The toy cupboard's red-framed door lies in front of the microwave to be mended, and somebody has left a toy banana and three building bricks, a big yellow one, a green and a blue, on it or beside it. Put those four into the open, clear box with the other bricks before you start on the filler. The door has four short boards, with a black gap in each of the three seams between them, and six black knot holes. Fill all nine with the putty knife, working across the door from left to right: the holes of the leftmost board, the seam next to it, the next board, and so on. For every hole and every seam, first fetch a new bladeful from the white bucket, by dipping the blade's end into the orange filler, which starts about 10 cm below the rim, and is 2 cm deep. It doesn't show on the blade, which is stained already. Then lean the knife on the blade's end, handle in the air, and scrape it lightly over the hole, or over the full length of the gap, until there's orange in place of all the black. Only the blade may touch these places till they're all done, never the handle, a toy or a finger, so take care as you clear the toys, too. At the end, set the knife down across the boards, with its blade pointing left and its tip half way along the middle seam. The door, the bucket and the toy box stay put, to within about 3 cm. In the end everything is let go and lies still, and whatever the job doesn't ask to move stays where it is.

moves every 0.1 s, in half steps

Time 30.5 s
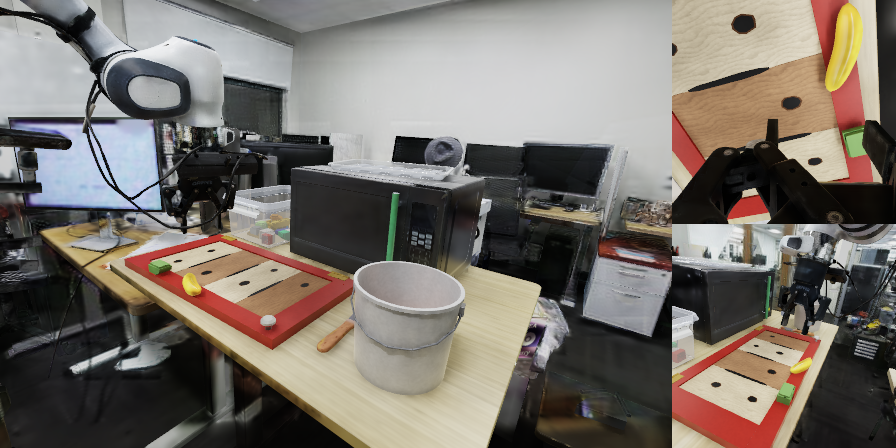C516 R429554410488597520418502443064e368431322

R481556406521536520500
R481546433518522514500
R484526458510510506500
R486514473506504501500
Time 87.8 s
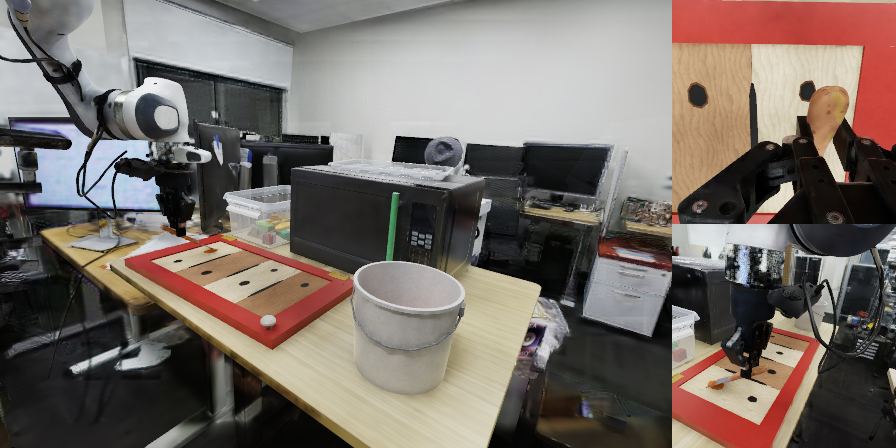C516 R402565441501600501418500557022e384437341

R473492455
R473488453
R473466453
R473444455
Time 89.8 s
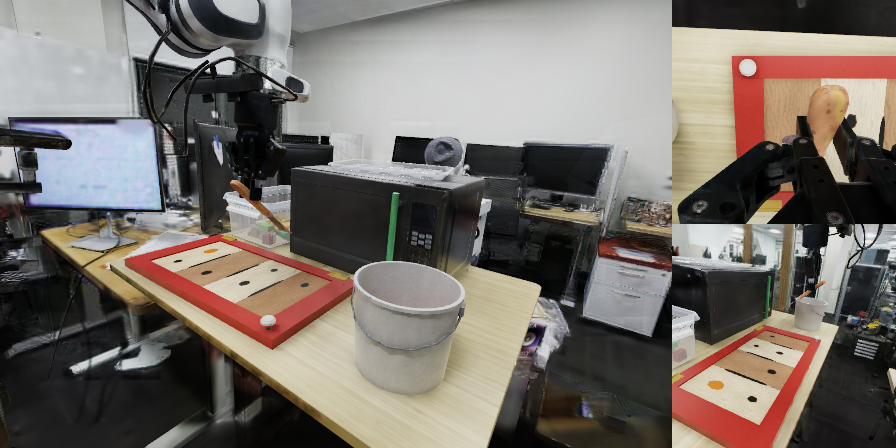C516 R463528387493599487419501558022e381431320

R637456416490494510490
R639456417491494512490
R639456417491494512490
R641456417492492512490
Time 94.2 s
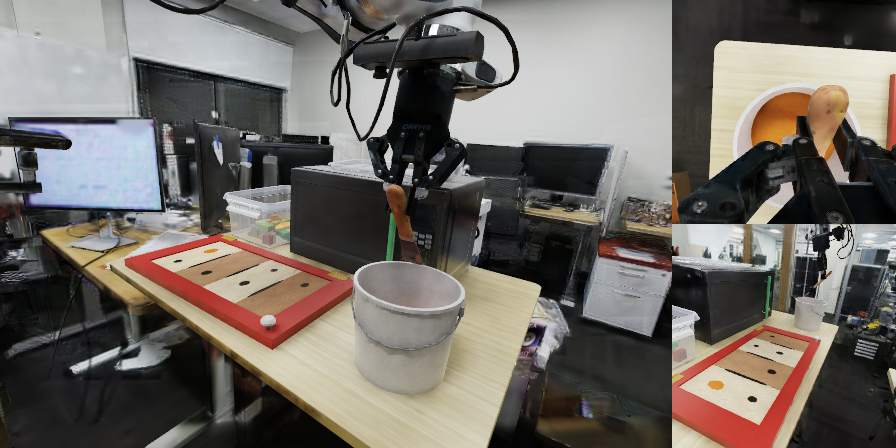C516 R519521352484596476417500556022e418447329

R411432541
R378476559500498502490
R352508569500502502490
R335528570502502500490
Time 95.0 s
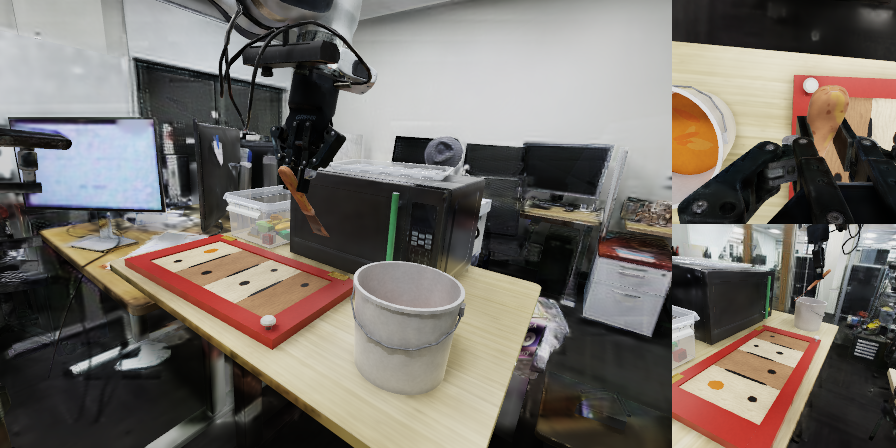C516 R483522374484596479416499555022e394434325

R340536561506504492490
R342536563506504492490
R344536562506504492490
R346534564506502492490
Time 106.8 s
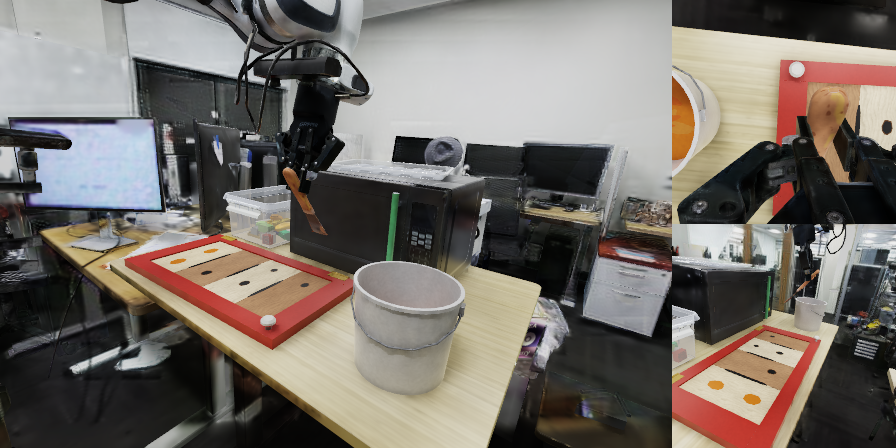C516 R480525387483595475416498554023e399438332

R367542594508508490490
R370540595508508492490
R372540597508506492490
R374540596508506492490
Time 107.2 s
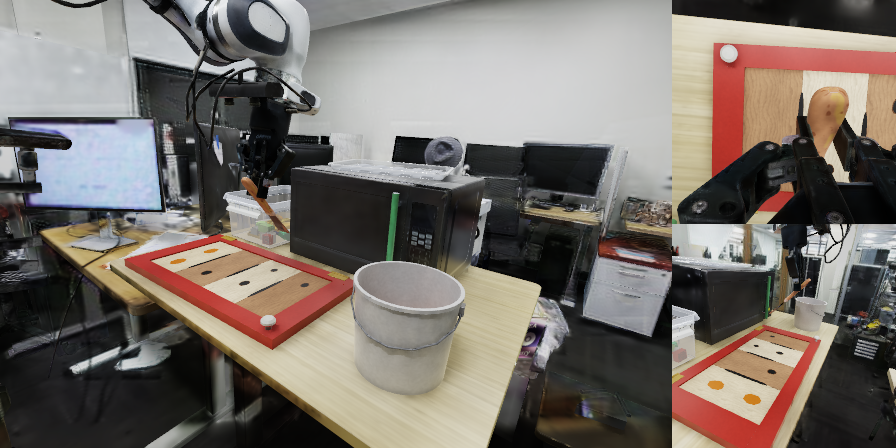C516 R461530401485597479416499554023e391435331

R377540598508508492490
R377540600508508492490
R379538601508508492490
R380538603508508492490
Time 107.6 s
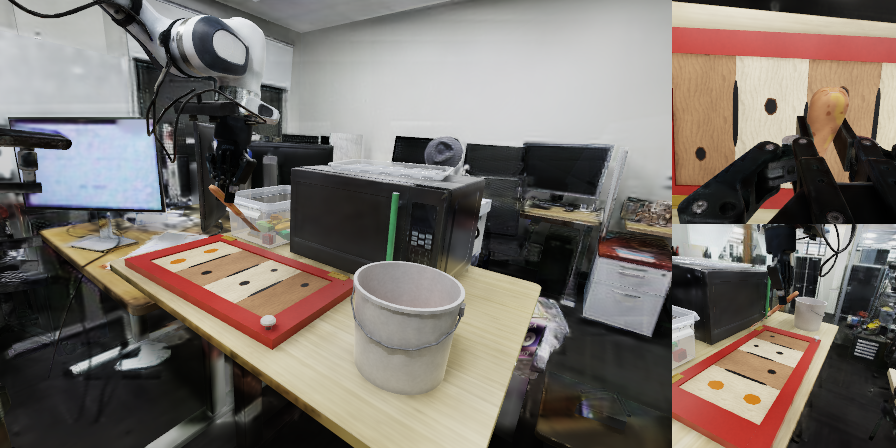C516 R440537417488598484416499555023e386434332

R386546602508508492490
R394556600509506494490
R418578582507506496490
R441596567505506497490
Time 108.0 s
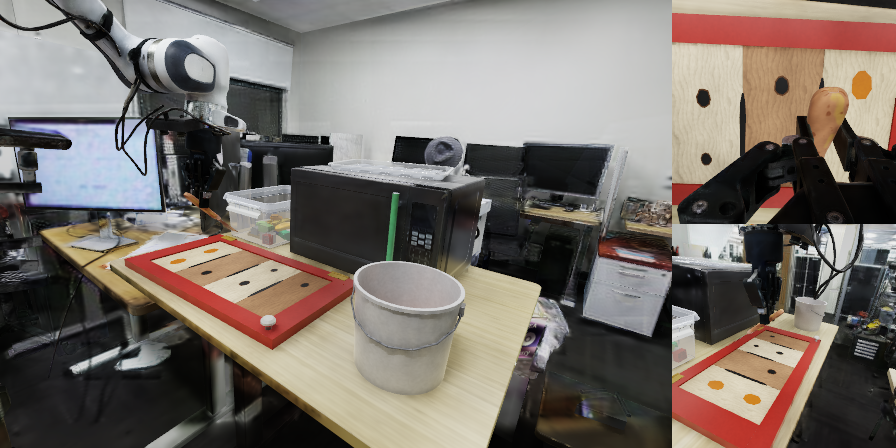C516 R420546432492599489416500555023e384435336

R473598545502508500490
R495592530500506500490
R507572521
R512556516
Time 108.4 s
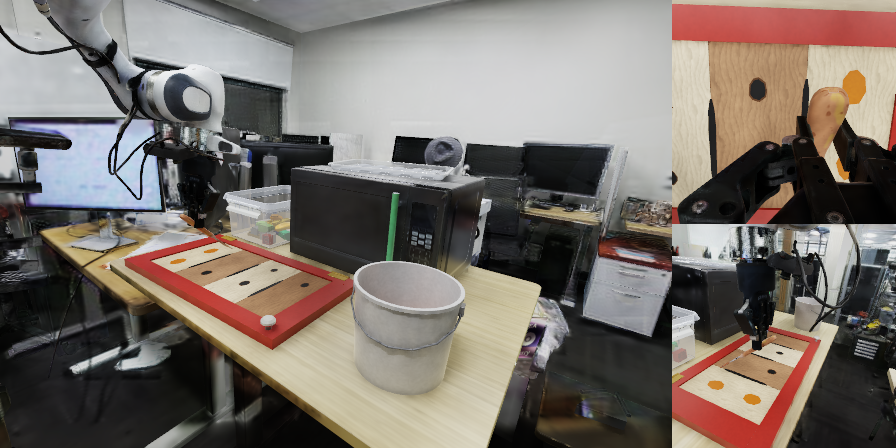C516 R416558435491599490417498556023e386438341

R513534513
R513520511499504496490
R513510511499504496490
R513506511499504494490
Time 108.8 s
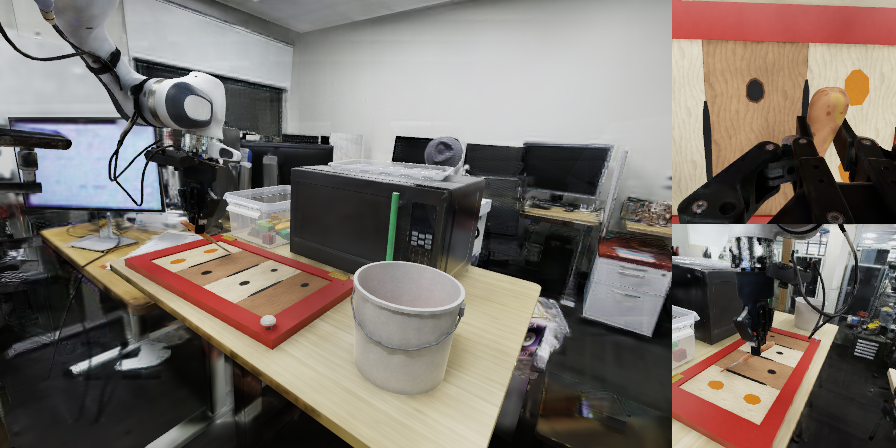C516 R416561435491599491417498556023e387438342

R512506509497504497490
R512506509
R510506510
R509504510
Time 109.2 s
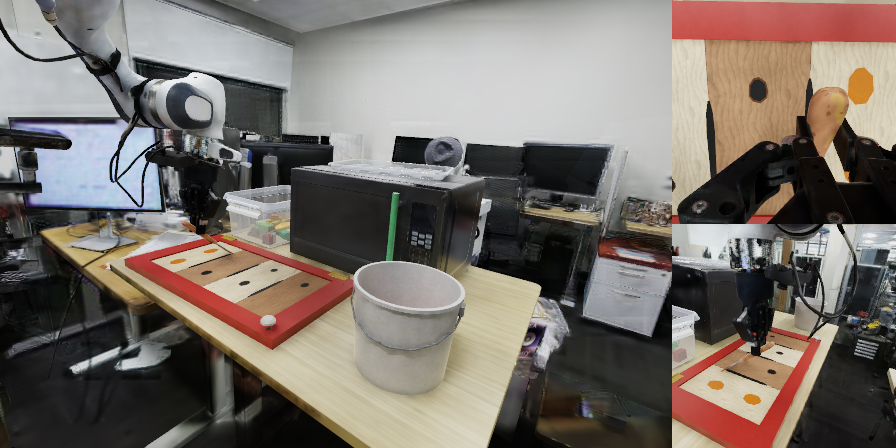C516 R417561435492599490418499557023e388439343

R507502511
R506500509
R503500505
hold
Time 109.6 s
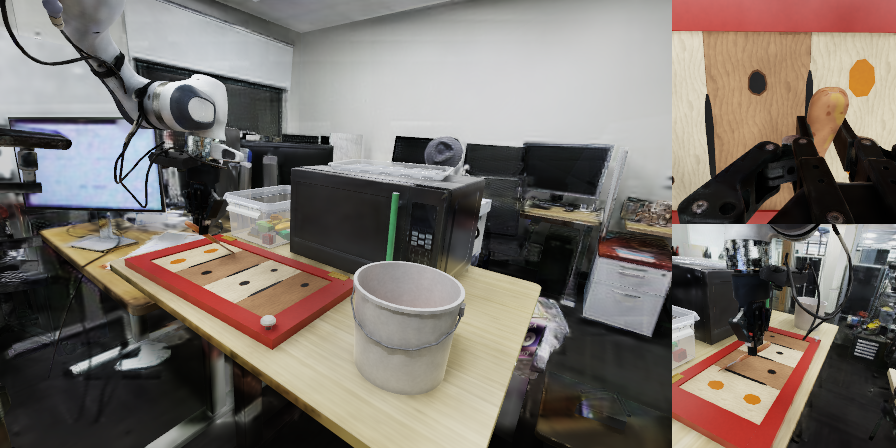C516 R418562437492599490418499558023e388440344

hold
R499498494
R499496494
R499496494
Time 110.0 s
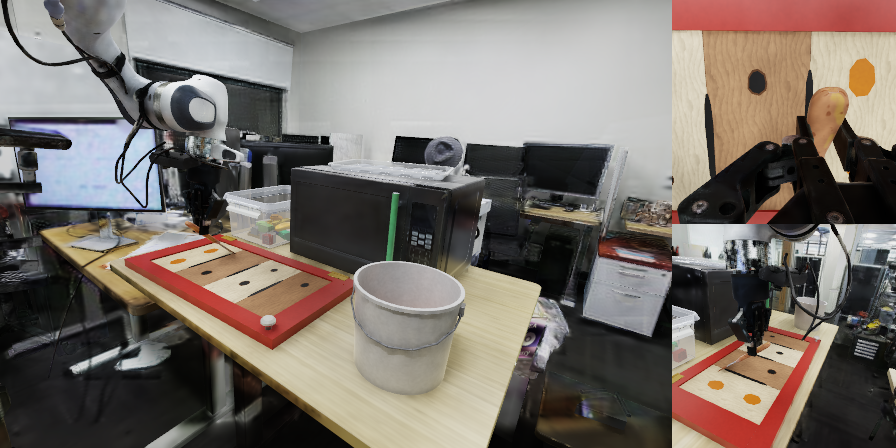C516 R418562437492599490418499558023e388440344

R499496494
R499498496
R499498496
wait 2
R491498486
R481498471
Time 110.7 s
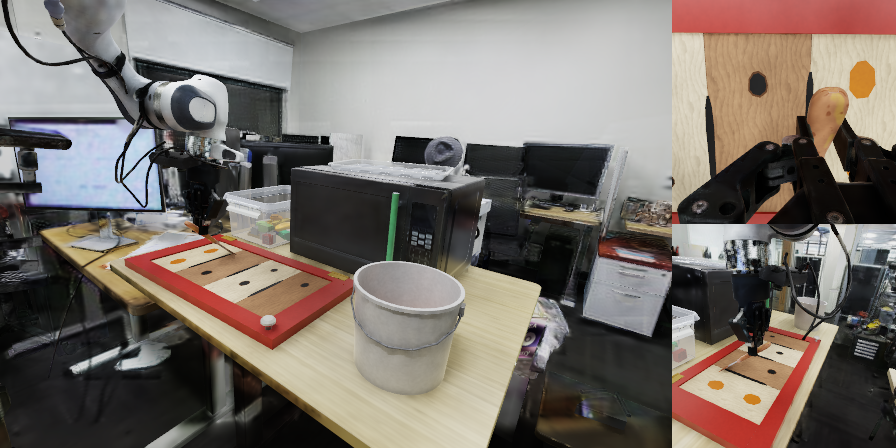C516 R417562437492599489418500558023e388439344

R472500457
R463500445
R458500440
R456500440
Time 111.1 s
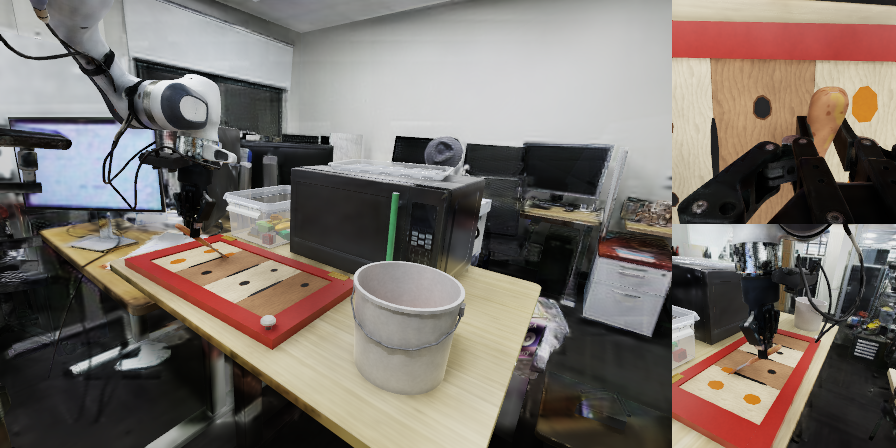C516 R415562431492599487418501557023e386438342

R454500443506502499490
R453502445508502500490
R453504445508502500490
R453504445508502500490
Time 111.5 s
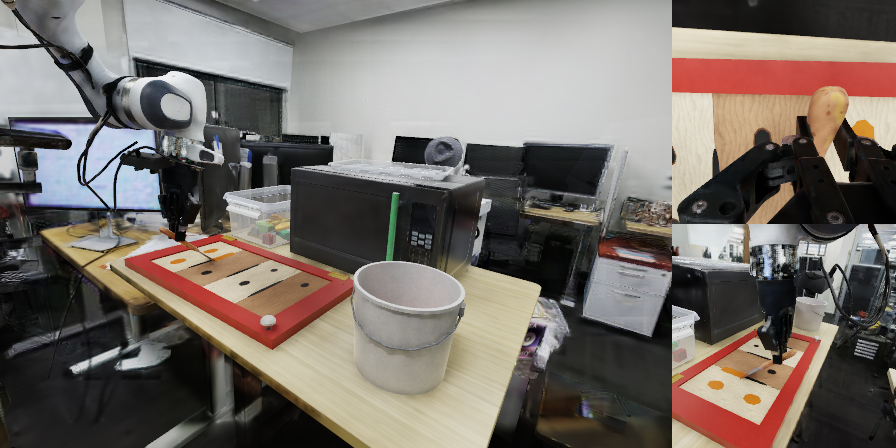C516 R409562424493599486418502557023e382435336

R455504445508502500490
R455504445508502500490
R457504444508502500490
R457504444508502500490
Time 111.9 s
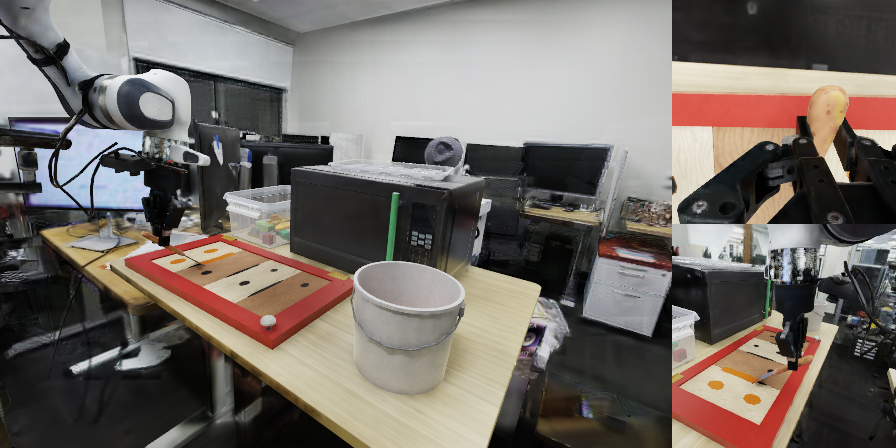C516 R403563416492599486418501557023e377432330

R457502444508502500490
R459502444508502500490
R461488447508500500490
R464476451508500498490
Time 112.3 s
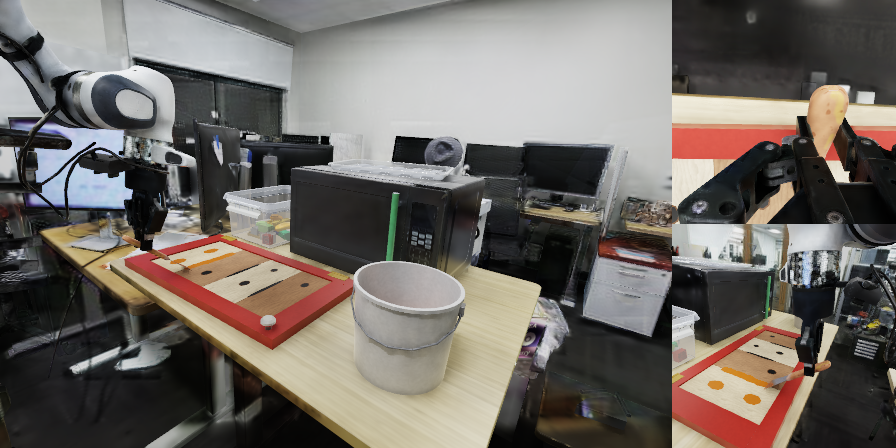C516 R398562409492599487418501557023e373431323

R477442462508500498490
R489412468506500501490
R528394461
R565388452501500504490
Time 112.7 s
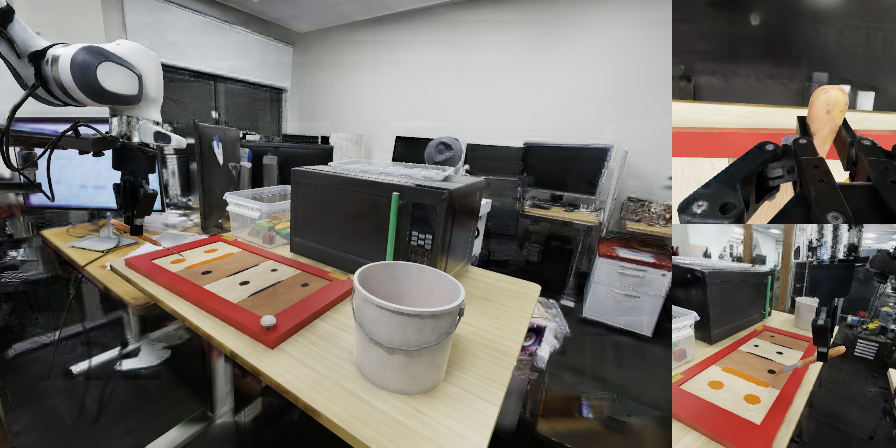C516 R398551404493599487418502558023e367430313

R611404440499498506490
R647424432496498509490
R666444427494498510490
R672454428492496510490
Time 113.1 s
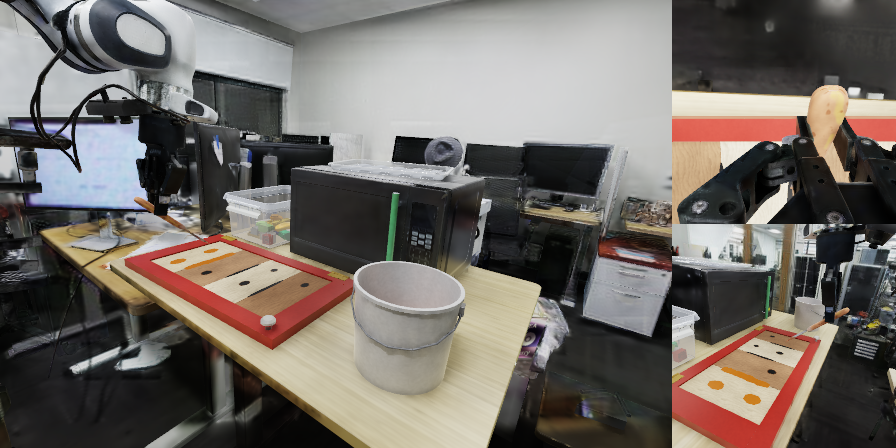C516 R419538393490598485419501558023e367430308

R671460432492496508490
R670462437490494509490
R671464441490494509490
R673464442490494510490
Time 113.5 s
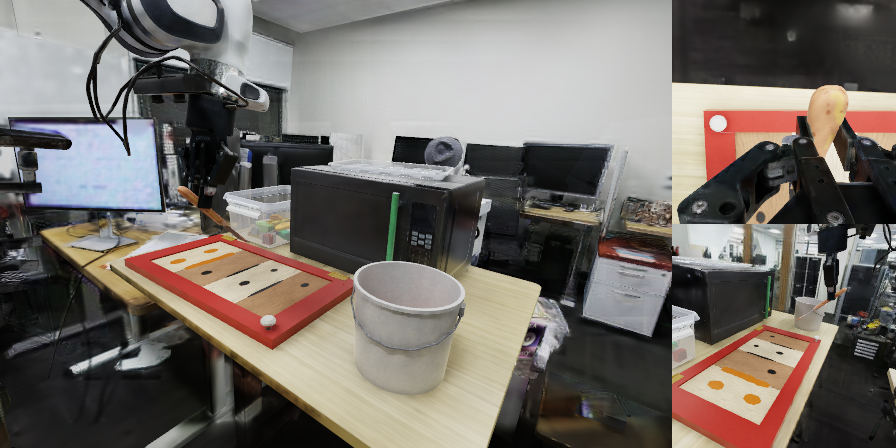C516 R444531380487597481418501558023e373430311

R678464443490494510490
R680464443490494510490
R682464444490494510490
R682464444490494510490
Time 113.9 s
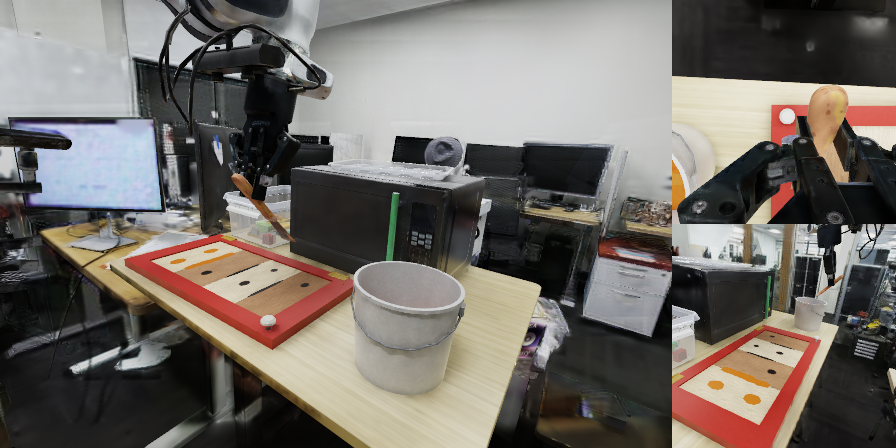C516 R466525370485596477418501558023e383431318

R685464446488494511490
R687466445488494511490
R691468446490494510490
R693472448490494510490
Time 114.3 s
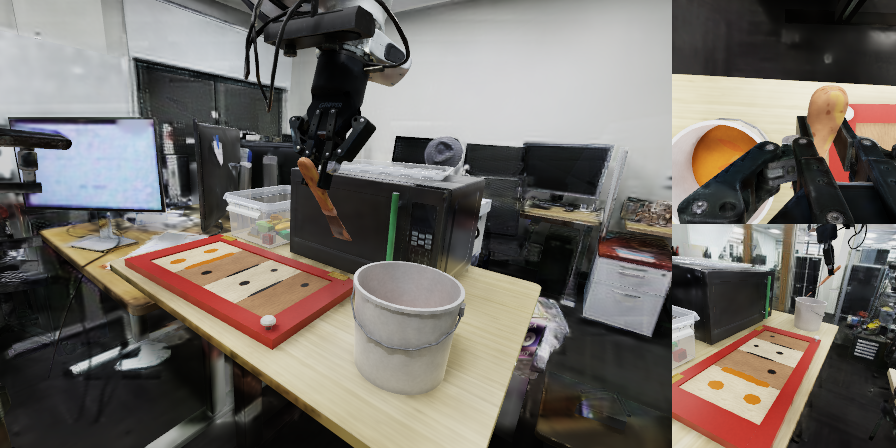C516 R494516357481594471418501557023e400437327

R680500455492494510490
R666528462492494510490
R633580480494494508490
R605618494495494507490
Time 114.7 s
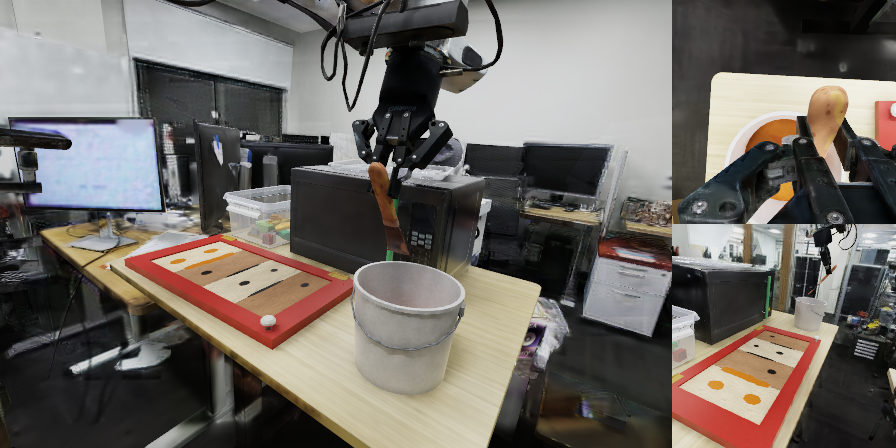C516 R515519349477591466418501557023e418449333

R572648508499494504490
R551664515502494502490
R537654518506494499490
R524640517508496498490
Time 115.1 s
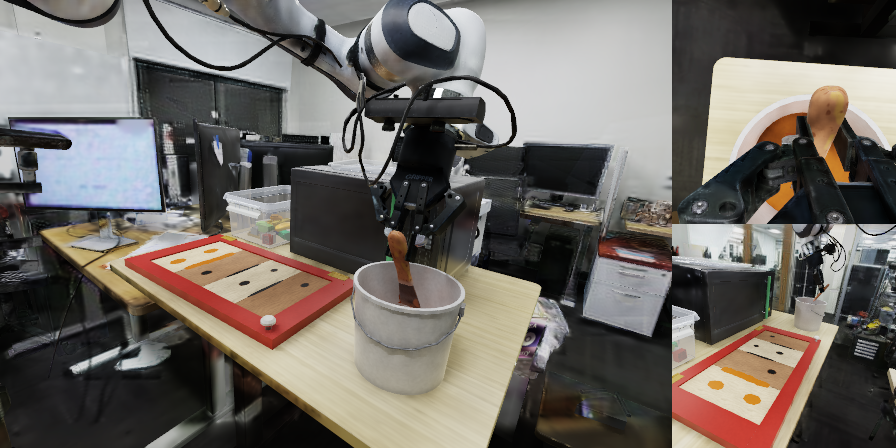C516 R521539349476590463417501556023e426457337

R514610517508498498490
R508588519510500498490
R504556520510500498490
R504536518510500498490
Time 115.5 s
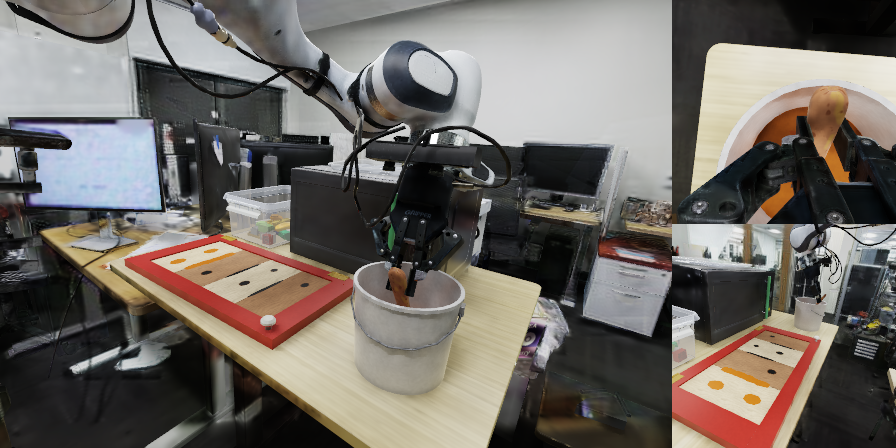C516 R522551349476589462416501555023e429461339

R504524516510502498490
R504522516510502498490
R504522516510502498490
R504522516510500498490
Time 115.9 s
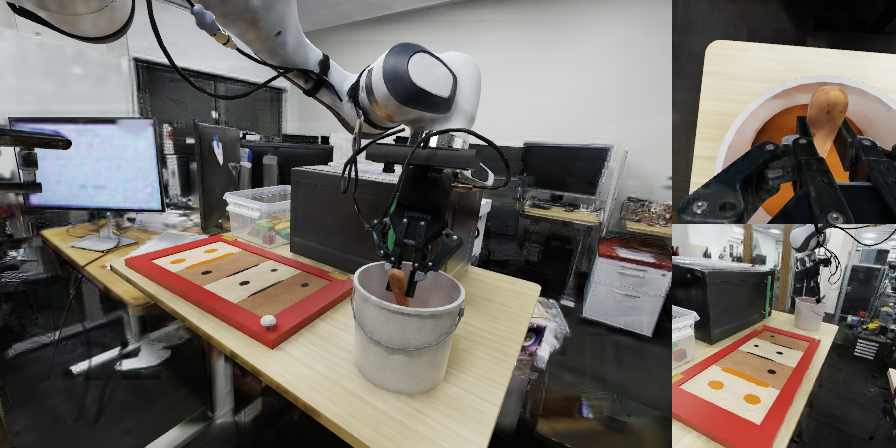C516 R523552350477590463416501555023e429461339

R503518512508500500490
R499514506506502501490
R500508502
hold
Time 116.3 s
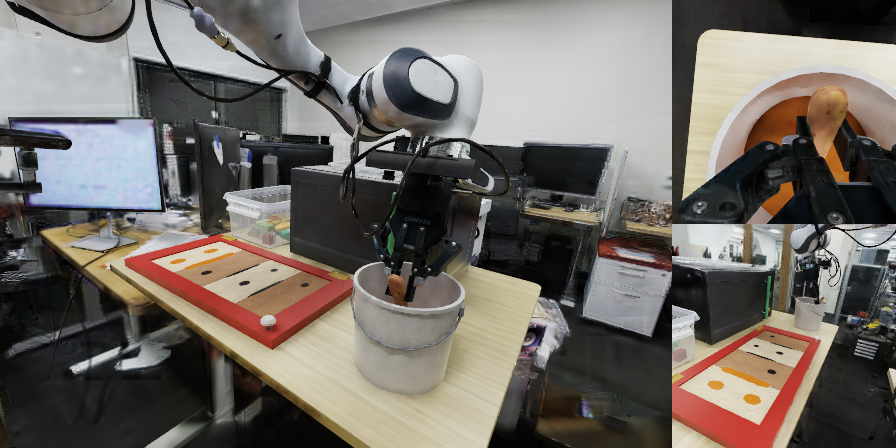C516 R523554351477591466417499555023e429461338

hold
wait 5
R500480498
R500462498
R497424497
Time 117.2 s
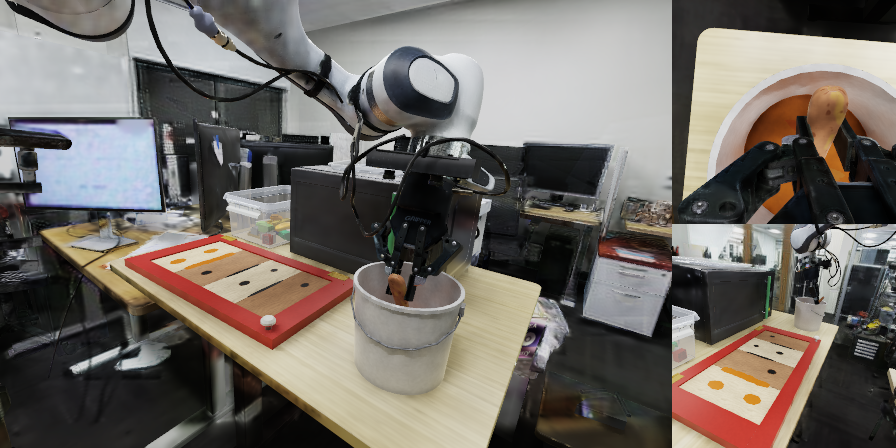C516 R523553351477591466417499555023e429460338

R494388493
R490348490
R489324486
R473330492
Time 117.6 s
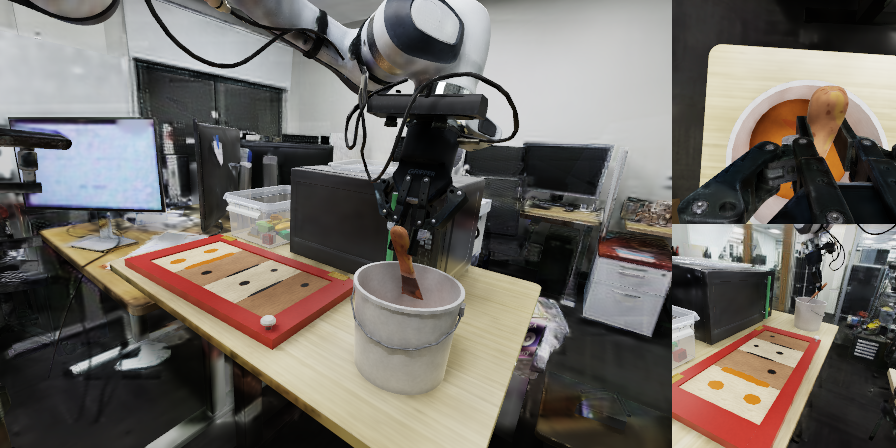C516 R522534352477592468418499557023e426456336

R460346497498496500490
R431392514500496500490
R406428530500494500490
R373476547500496500490
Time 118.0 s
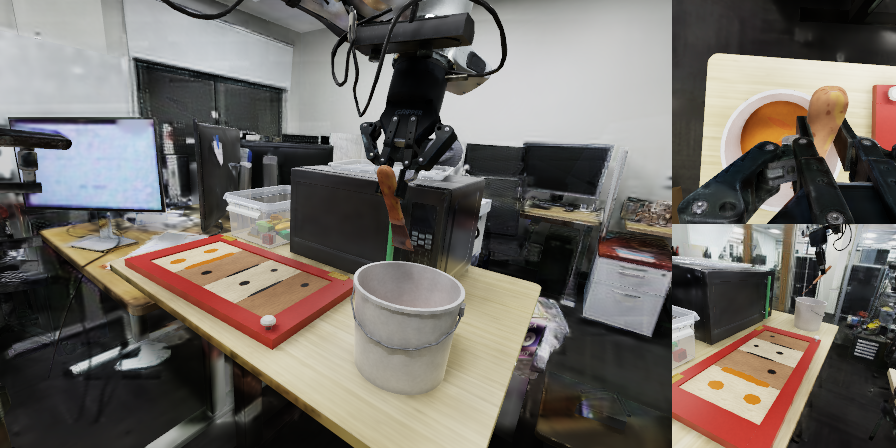C516 R515518356479593470417499556023e418449334

R345508558502498498490
R332532563503500495490
R323542561505500493490
R320544557506500492490
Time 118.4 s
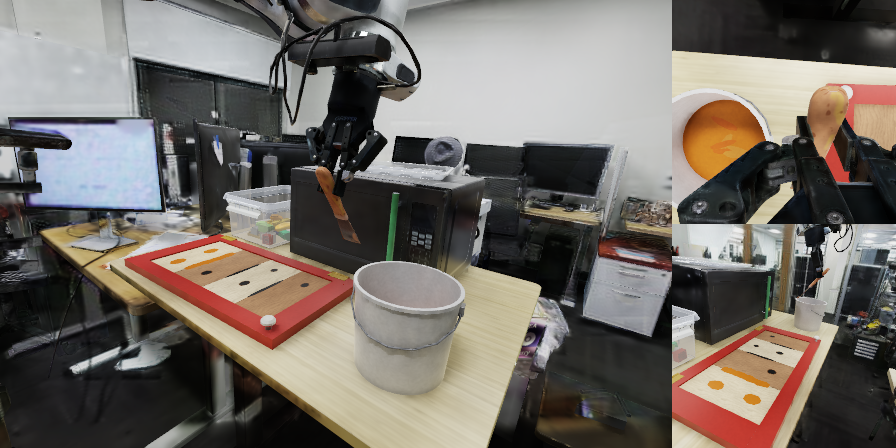C516 R497521367480593471417499556023e406441332

R322544555508502492490
R324544554511502493490
R328544554511502493490
R331544553510502491490
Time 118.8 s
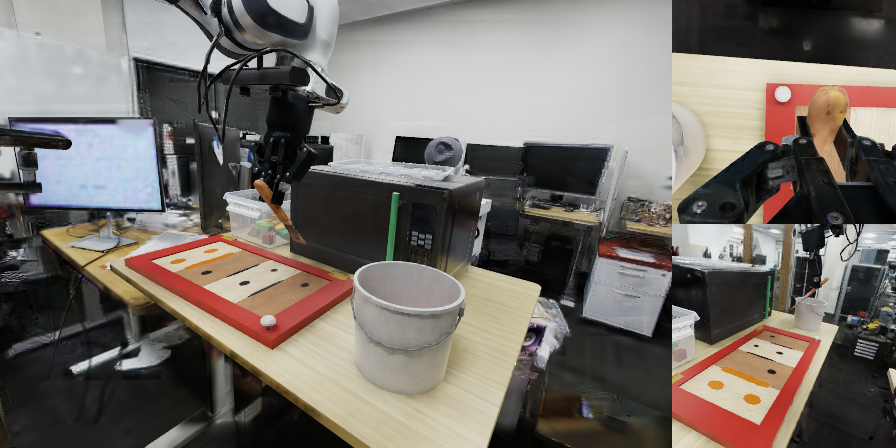C516 R469529381482595475417499556023e390434326

R336542554510502491490
R336542556510502491490
R339540557510502491490
R343540556510502491490
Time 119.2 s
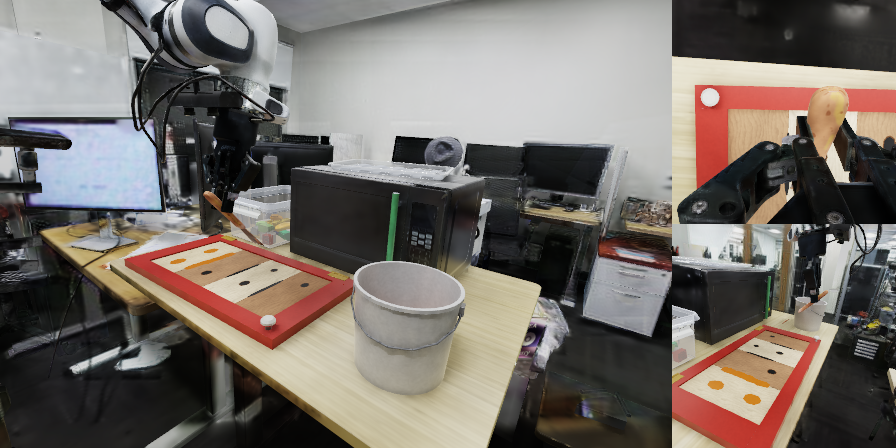C516 R444536393485597480417499556023e380431321

R345540558508502492490
R354548554508502492490
R362558552509502494490
R392574539507502494490
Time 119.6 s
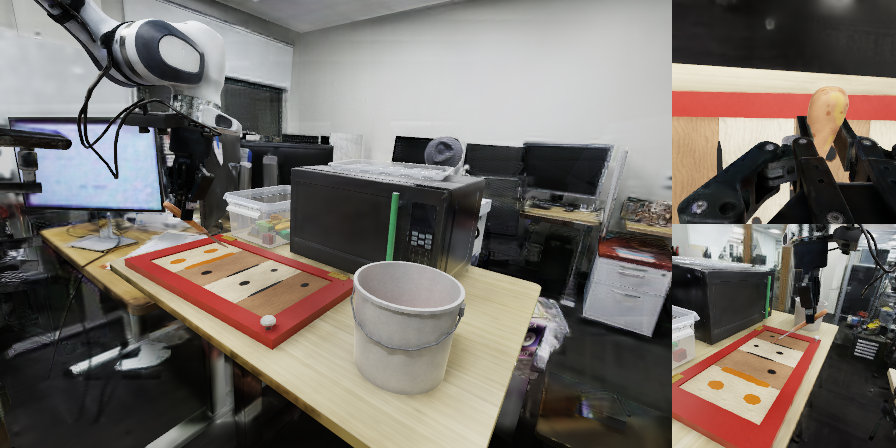C516 R421545404489598484418500557023e375430320

R420586526505502497490
R456586512
R479582505
R494568501
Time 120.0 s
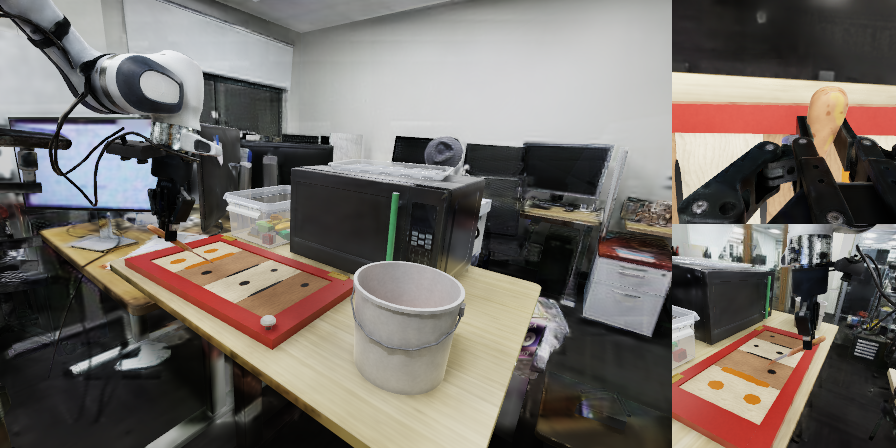C516 R413557406490598486418500557023e375431323

R498554502
R498532502
R500516502
R500504502
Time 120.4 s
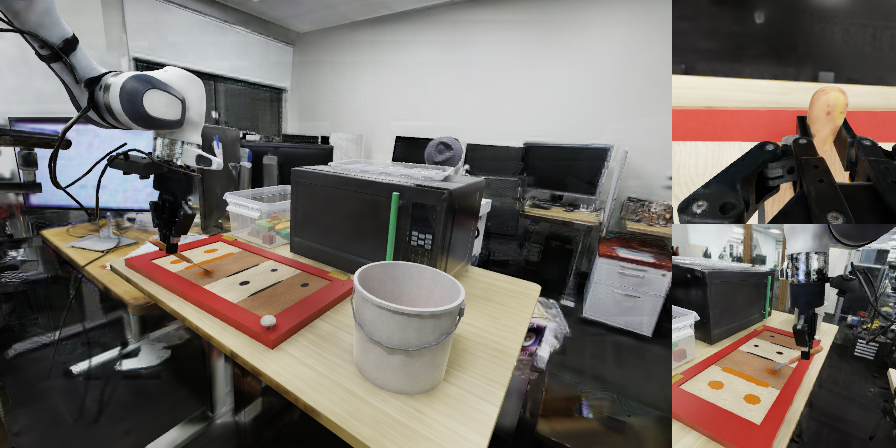C516 R413563406489598486418500557023e377431326

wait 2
R494502493
R489502486
R483502479
R479502472
R474500465
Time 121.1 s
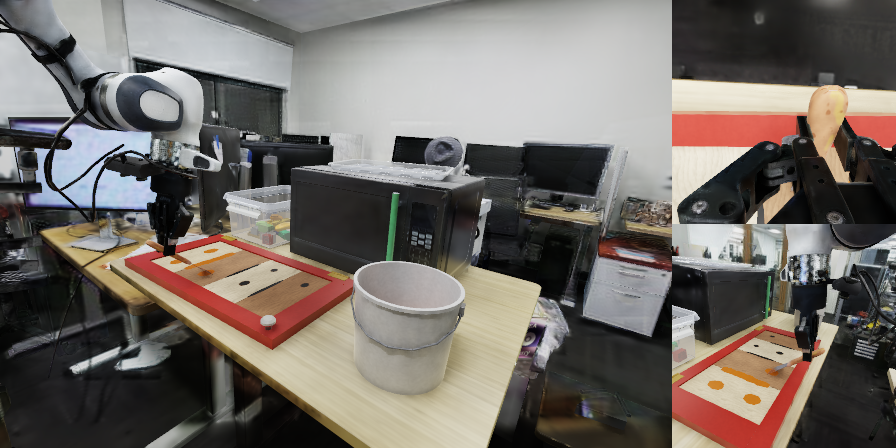C516 R412563405489598485418500557023e377431325

R473498463
R475490463
R475484463
R478460466
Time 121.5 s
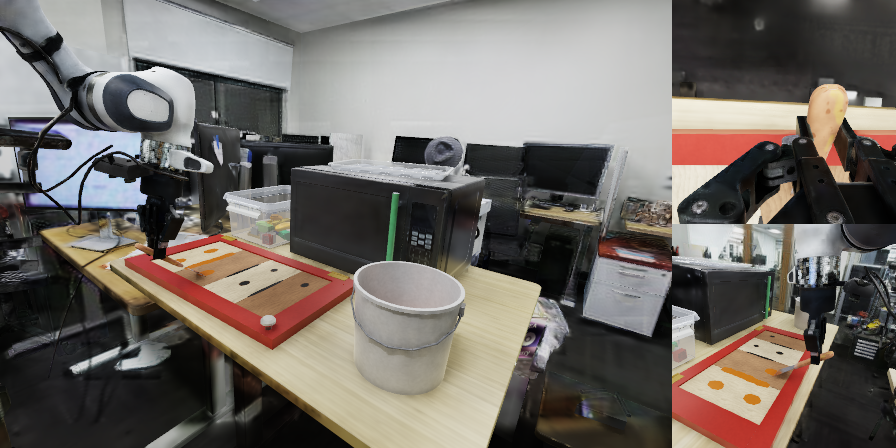C516 R409563401489598485418500558023e374430321

R478436468
R497408468
R514388464
R559386452498498502490
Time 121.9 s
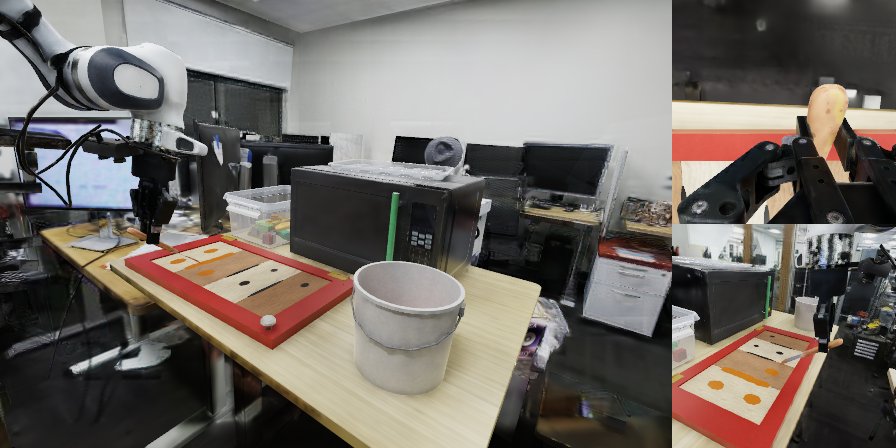C516 R409553398490599486419500558023e369430314

R598392443495498505490
R634410433493496506490
R653428426489494507490
R660440427487494507490
